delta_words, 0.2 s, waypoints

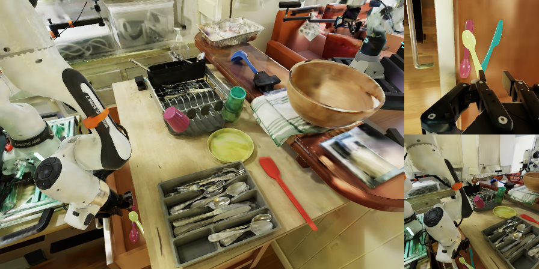R -269 712 342, 19 96 21, 89 -26 37, 28. Camera 655, 0 70 71, 100 0 0

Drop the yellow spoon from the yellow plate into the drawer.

R left 4 up 1 away 2 tipaway 0 close 1
